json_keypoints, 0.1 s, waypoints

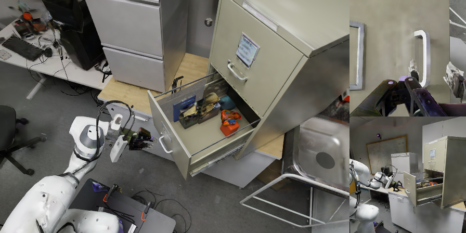R 407 -78 246, 38 -77 -51, -45 33 -83, 36. Camera 88 -346 1102, 49 23 -84, 42 -91 -1
{"arm": {"points": [361.6, 15.0, 307.4, 419.6, -86.9, 269.5, 394.3, -68.6, 223.0]}}

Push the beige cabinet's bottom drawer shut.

{"arm": {"points": [360.3, 14.0, 309.3, 418.2, -87.9, 271.3, 392.7, -69.4, 224.5]}}
